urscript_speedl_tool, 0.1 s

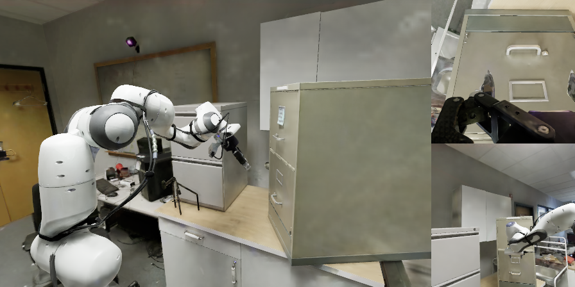R 133 324 923, 57 82 1, -3 1 100, 88. Camera 739, -1 22 97, 100 4 0

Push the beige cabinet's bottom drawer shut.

halt
